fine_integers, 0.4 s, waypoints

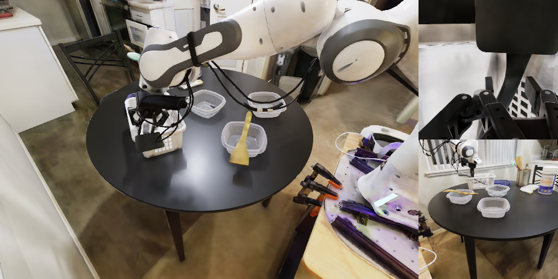R 751 341 92, 8 35 -93, 48 81 34, 41. Camera 251 613 558, 44 -58 -69, -79 -62 2
75087,34133,9188,-7810,-29823,-5670,4149

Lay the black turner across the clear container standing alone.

74783,34037,9324,-7818,-29765,-5602,4208
